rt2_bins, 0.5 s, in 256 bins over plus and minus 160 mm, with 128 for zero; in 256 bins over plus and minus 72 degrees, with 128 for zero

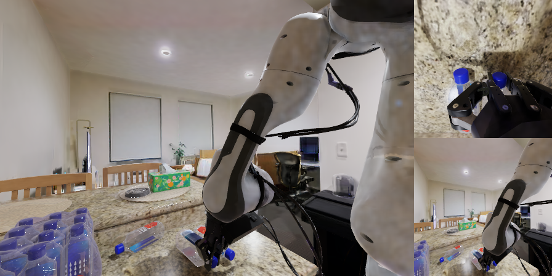R 389 40 38, 18 1 -98, 5 100 2, 29. Camera 32 397 400, 72 -70 2, -70 -72 -2

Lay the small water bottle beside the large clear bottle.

0 128 128 128 128 128 128 255
